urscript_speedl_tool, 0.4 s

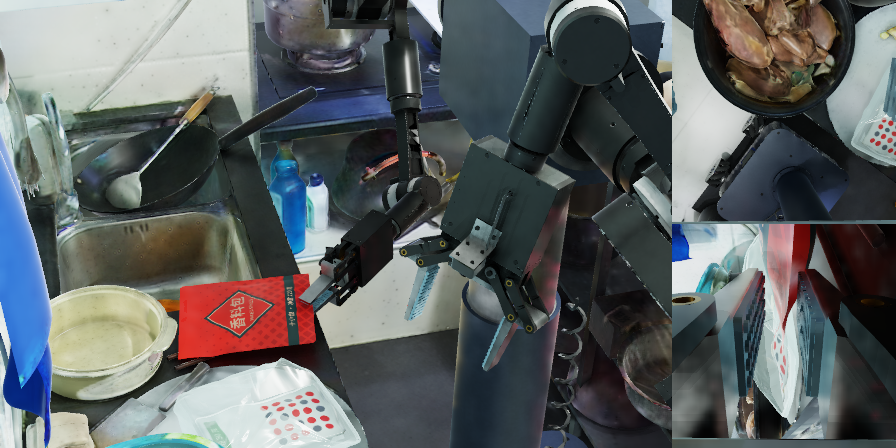R -40 1086 1407, -59 11 -80, 7 99 8, 14. L 113 699 843, -28 96 -8, -78 -17 60, 84. Camera 1122, 0 55 83, 100 0 0

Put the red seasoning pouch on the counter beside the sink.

speedl(in_tool([0.000, 0.008, 0.003, -0.02, -0.02, -0.01]), a=5) # right
rq_move(229) # right
speedl(in_tool([0.000, 0.000, 0.000, 0.00, 0.00, 0.00]), a=5) # left
rq_move(0) # left
